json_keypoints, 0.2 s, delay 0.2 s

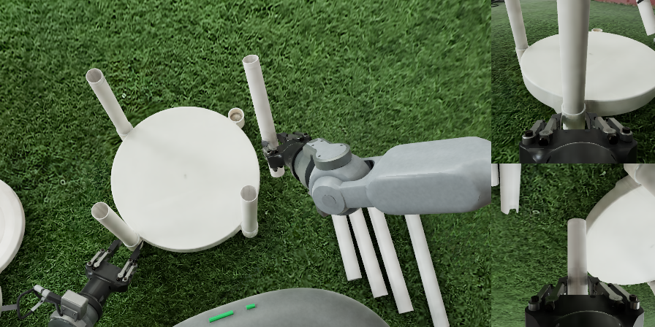R 504 -148 144, 60 18 -78, -21 98 6, 28. L 402 176 25, 67 -53 -53, -62 -78 0, 35. Camera 119 8 1248, 30 -8 -95, -26 -96 0
{"right": {"points": [431.4, -169.4, 237.6, 508.7, -171.5, 142.8, 498.4, -124.8, 145.5]}, "left": {"points": [322.5, 239.6, 88.0, 385.2, 154.6, 24.9, 419.4, 197.5, 24.9]}}

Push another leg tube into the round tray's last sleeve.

{"right": {"points": [461.2, -155.8, 233.6, 557.4, -135.3, 164.2, 551.8, -116.2, 164.9]}, "left": {"points": [322.6, 239.4, 88.2, 396.2, 168.0, 25.0, 408.7, 183.7, 25.1]}}
